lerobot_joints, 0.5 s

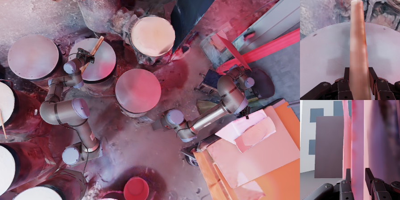R joints -164 -140 -76 -148 30 -88, -214 -972 878, -97 24 3, -3 1 -100, 24. L joints -96 -123 -103 -5 64 28, 697 57 872, 51 -50 -70, -71 -71 0, 30. Camera -29 11 2313, 15 -19 -97, -35 -93 12
{"right_j1.pos": -164.4, "right_j2.pos": -139.7, "right_j3.pos": -76.2, "right_j4.pos": -148.0, "right_j5.pos": 29.8, "right_j6.pos": -87.6, "right_grip.pos": 28, "left_j1.pos": -96.3, "left_j2.pos": -123.0, "left_j3.pos": -103.1, "left_j4.pos": -5.2, "left_j5.pos": 63.8, "left_j6.pos": 28.4, "left_grip.pos": 34}

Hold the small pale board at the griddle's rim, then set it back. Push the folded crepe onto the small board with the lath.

{"right_j1.pos": -163.9, "right_j2.pos": -140.0, "right_j3.pos": -78.9, "right_j4.pos": -145.2, "right_j5.pos": 27.9, "right_j6.pos": -87.1, "right_grip.pos": 0, "left_j1.pos": -96.3, "left_j2.pos": -124.6, "left_j3.pos": -103.5, "left_j4.pos": -3.2, "left_j5.pos": 63.7, "left_j6.pos": 28.4, "left_grip.pos": 0}
